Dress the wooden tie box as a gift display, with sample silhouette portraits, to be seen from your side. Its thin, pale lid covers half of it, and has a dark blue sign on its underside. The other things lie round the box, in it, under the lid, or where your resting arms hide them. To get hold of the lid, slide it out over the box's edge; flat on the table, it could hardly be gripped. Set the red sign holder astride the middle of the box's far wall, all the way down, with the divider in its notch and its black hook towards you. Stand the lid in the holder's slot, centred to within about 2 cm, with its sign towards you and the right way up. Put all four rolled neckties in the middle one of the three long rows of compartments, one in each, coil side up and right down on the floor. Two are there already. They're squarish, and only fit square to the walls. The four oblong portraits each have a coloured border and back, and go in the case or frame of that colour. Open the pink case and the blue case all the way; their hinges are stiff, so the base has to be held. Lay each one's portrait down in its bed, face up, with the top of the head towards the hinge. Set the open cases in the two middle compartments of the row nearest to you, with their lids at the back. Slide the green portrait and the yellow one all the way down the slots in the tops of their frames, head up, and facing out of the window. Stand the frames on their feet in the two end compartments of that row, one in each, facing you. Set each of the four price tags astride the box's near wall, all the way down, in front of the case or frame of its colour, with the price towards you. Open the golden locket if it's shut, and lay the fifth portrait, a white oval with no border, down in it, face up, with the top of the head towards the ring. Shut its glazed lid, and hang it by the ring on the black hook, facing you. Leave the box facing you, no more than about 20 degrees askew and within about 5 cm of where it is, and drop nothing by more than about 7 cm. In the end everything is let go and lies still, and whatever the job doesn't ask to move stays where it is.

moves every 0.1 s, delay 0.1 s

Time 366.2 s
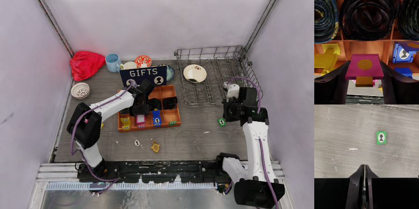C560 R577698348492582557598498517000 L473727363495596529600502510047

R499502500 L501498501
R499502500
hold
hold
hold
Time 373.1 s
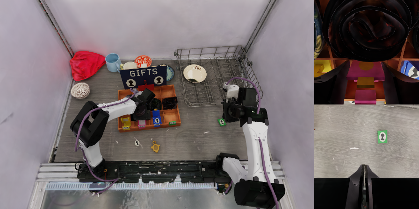C560 R577699347492582556598498517000 L473741363495594534599502511051

L502452500
L502442498
L499430497501501499515
L496422496500500499515
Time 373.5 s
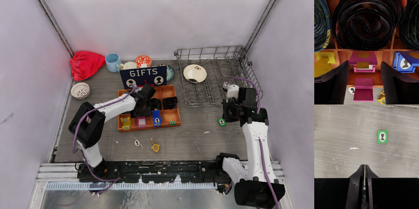C560 R577699347492582556598498517000 L474731364495594534599501511053

L481438500498502500511
L465457503496503501500
L453476504493504502500
L449488506493505502500
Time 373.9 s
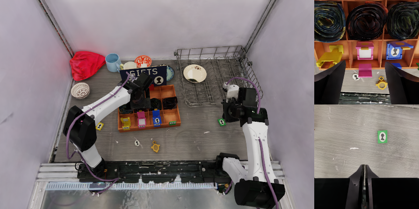C560 R577699347492582556598498517000 L471715368496593535599500510066

L455491508495507500500
L459492509497509498500
L471492504499508497500
L470495503500508497500
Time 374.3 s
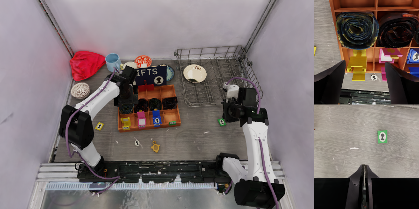C560 R577699347492582556598498517000 L455715372494595529600503509066

L469498502500509497500
L463501505500509496500
L470499505501507496500
L470500504502507496500
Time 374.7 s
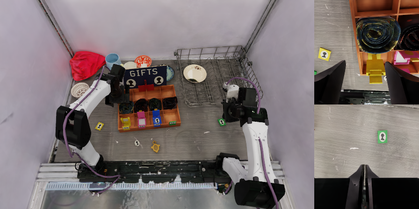C560 R577699347492582556598498517000 L444717374496596527600503505066

L471500502503509496500
L465501503504509496500
L471498503504507496500
L470498503505507497500
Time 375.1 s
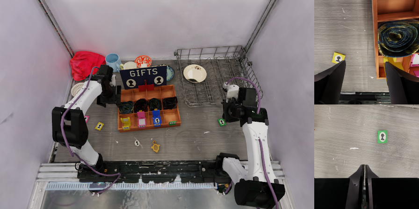C560 R577699347492582556598498517000 L432719374498597526600501501066

L471499501505509497500
L464501499505509496500
L471499500505507497500
L471498499506508497500
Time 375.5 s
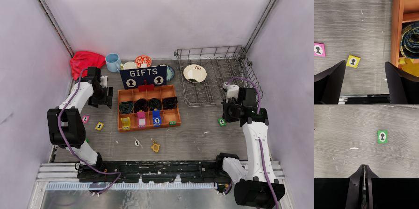C560 R577699347492582556598498517000 L423721374500596526600500497066

L472499498507509497500
L466500496508509497500
L471498497507507497500
L472498497508508498500
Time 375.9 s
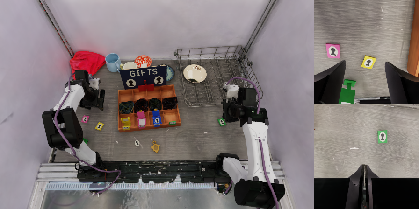C560 R577699347492582556598498517000 L409724372502596528600499494066

L473498496509510498500
L468500493510510498500
L474498494509507499500
L478498497509507500500
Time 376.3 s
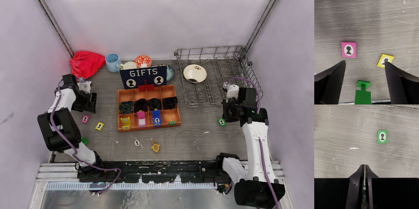C560 R577699347492582556598498517000 L398727369504595531600499490066

L485498499509508500500
L486499498509508499500
L485498496508506499500
L491496499507505499500
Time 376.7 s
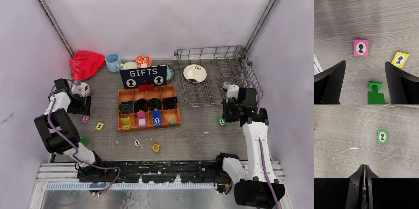C560 R577699347492582556598498517000 L391729367504594534599501486066

L498497503507505499500
L502499504506504498500
L504502503506503498500
L503503503505502498500
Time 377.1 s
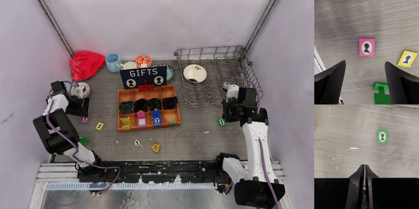C560 R577699347492582556598498517000 L389730367504593536599502483066

L503504503505502498500
L502504503505501498500
L502503503504501497500
L503502502504501497500
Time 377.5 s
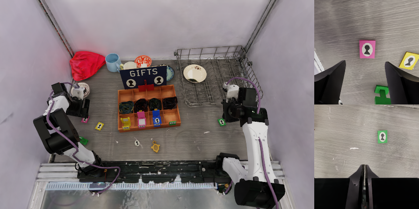C560 R577699347492582556598498517000 L389732367504593537598503483066

L503499503503501497500
L504499503503501497500
L505499502503501497500
L505500502503501497500
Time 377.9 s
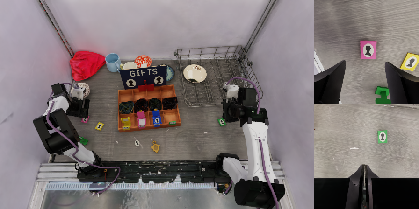C560 R577699347492582556598498517000 L388733367504592538598503483066

L504500501502501497500
L503499501
L501497501
L501498501
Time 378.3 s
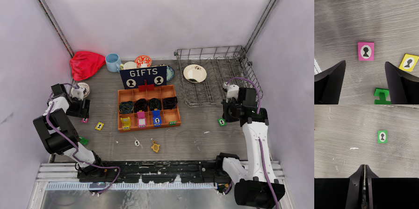C560 R577699347492582556598498517000 L389733367506592539598501482066

L500498500
hold
L499498500
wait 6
L500508501500500500485
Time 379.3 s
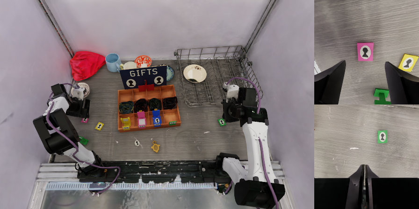C560 R577699347492582556598498517000 L390733367507591540598500482066

L501515502500500500485
L501518502500500500488
L502523501
L502525501
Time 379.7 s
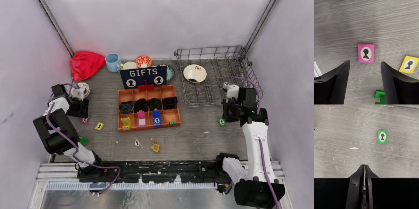C560 R577699347492582556598498517000 L389734368506591541598501482051

L502526501
L503524501
L503521501
L503520501
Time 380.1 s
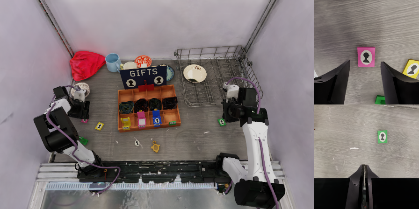C560 R577699347492582556598498517000 L389738368506591541598502482050

L503521500
L503522499
L504520498
L504516498
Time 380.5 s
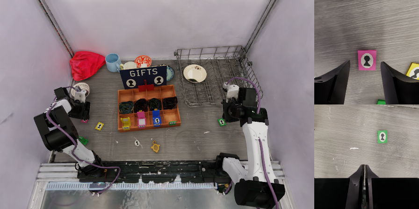C560 R577699347492582556598498517000 L389740368506591542598502482050

L504513498
L503513498
L504513498
L504513498
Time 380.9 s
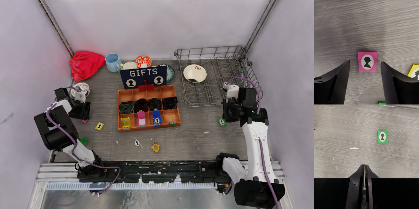C560 R577699347492582556598498517000 L389741369506591542598502482050

L504512497
L502507498
L501502500
hold
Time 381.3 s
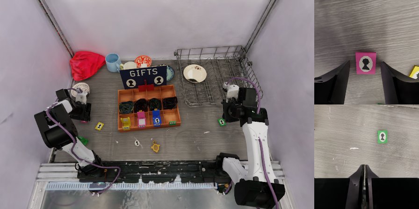C560 R577699347492582556598498517000 L389744368507591540598501482050

hold
hold
hold
L501500500500501500460
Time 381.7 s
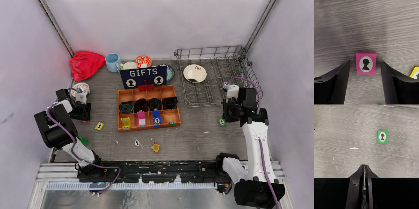C560 R577699347492582556598498517000 L389744368507591540598501482050

L501501500500501500460
L500500499500501501462
L499500499500500501468
L499500499500500501468
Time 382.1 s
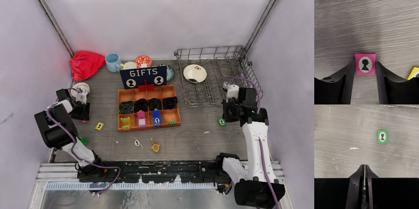C560 R577699347492582556598498517000 L390744368507591540598500482033

L500500499500500501468
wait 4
L502488500499500501490
L505475501
L521463509496498500490
L535451517495496499490
L546442524497493500490
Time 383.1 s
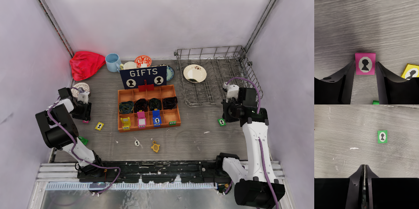C560 R577699347492582556598498517000 L394742368508593536598499481033

L551440519497490500490
L553444507495487500490
L552445501494486500490
L547452496496486501490
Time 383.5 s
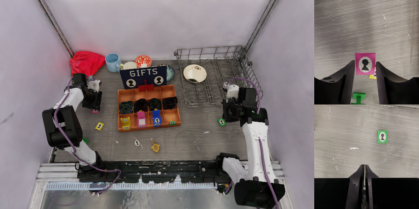C560 R577699347492582556598498517000 L411728376507594534598499482033

L541458492497486501490
L537462490498487502490
L522469492499489502490
L523470495501489502490
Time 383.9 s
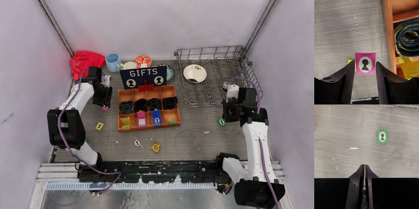C560 R577699347492582556598498517000 L425721376505595530599499487033

L526473493502489502490
L534471492503489502490
L527472496504492501490
L526474495505491501490
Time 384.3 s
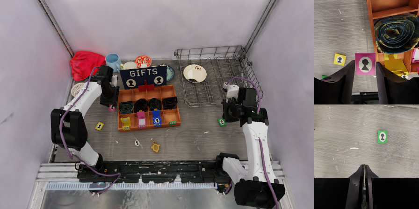C560 R577699347492582556598498517000 L437718373501596527600501492033

L526477495506490501490
L533479492506489502490
L527479494506492501490
L526482494507491500490
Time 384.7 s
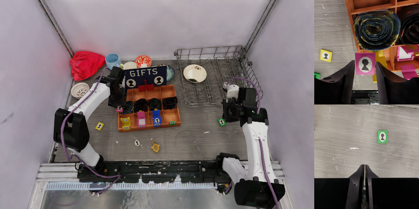C560 R577699347492582556598498517000 L448717370499596528600503495033

L525485494508489500490
L532488492509489500490
L526488494508492500490
L525492493508491499490
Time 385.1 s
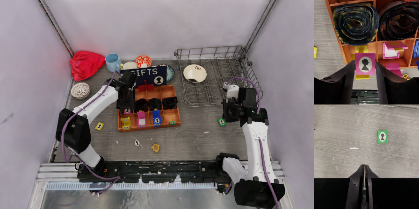C560 R577699347492582556598498517000 L459717366497595531600503499033

L523495492508489499490
L525497490509490500490
L529498487509491499490
L528498488509491498490
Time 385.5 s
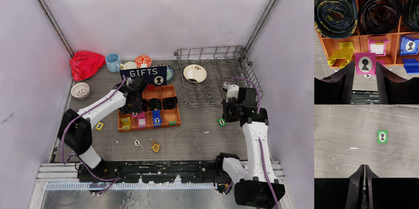C560 R577699347492582556598498517000 L468718362496594534600503503033

L515496496508491499490
L505493501506492499490
L497502506505493500490
L494511507504494501490
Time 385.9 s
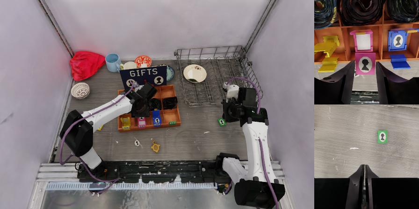C560 R577699347492582556598498517000 L475719358497593538600501506033

L493521506504495501490
L495524507504496501490
L496516509504496500490
L498514510504497500490
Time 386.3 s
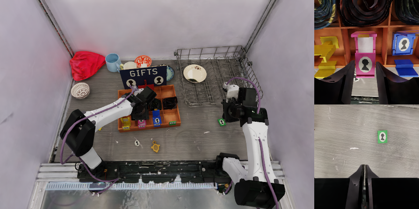C560 R577699347492582556598498517000 L474726357496593538600502508033

L499511511505497500490
L498513509504497500490
L496510508503497501490
L496508508503497501490
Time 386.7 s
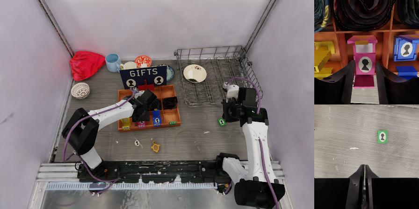C560 R577699347492582556598498517000 L475730358496592539600501508033

L497505508503497501490
L496506507503497501490
L495507507503497501490
L495507506503497501490
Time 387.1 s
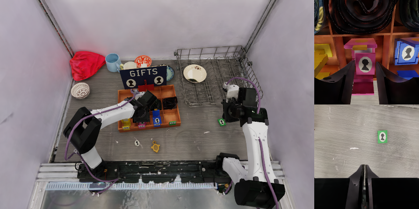C560 R577699347492582556598498517000 L475734358497592539600500508033

L496507507503497501490
L496504507503497501490
L496501507502497501490
L495498506502497502490
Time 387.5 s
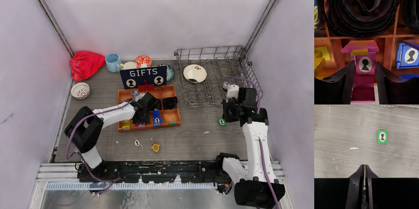C560 R577699347492582556598498517000 L475737358497592539600500508033

L495497506502497502490
L495497506502497502490
L495497506502497502490
L496497506502497501490
L497497505502498501490
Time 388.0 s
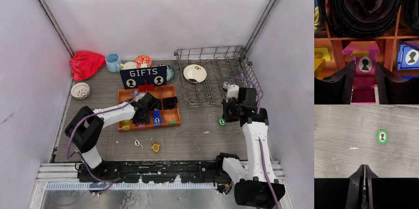C560 R577699347492582556598498517000 L475737358496592540600501509033

L498497504
L499497503
L500497502
L501497502
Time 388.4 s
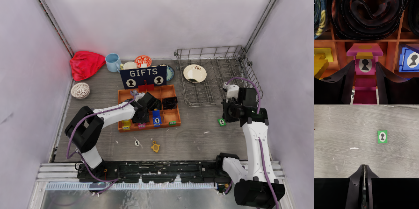C560 R577699347492582556598498517000 L474737359494591541599502510033

L501497501
L502498501
L501498500
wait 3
L500502500499499499490
L500505501498498499490
L500507501498497499490
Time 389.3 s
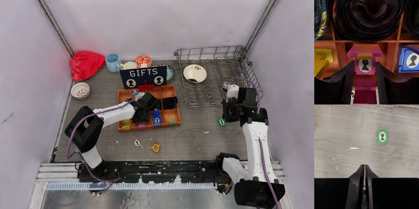C560 R577699347492582556598498517000 L473737360494591541599502511033

L500506500498498499490
L501506498
L501505498
L502504498
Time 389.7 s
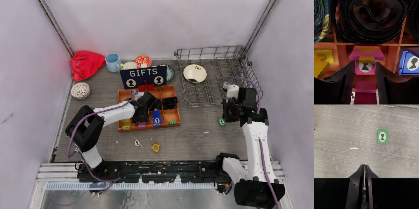C560 R577699347492582556598498517000 L473737360493591541599502513033

L502504498
L502504498
L501504498
L501502499
hold
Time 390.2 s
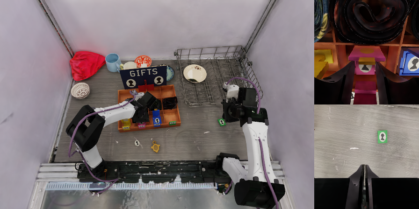C560 R577699347492582556598498517000 L473738360493592540599502513033

hold
hold
hold
L501503500
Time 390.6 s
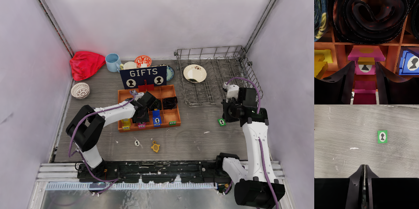C560 R577699347492582556598498517000 L473738360494592539599501513033

L501505499500502500490
L500508499
L500509498
L498509497
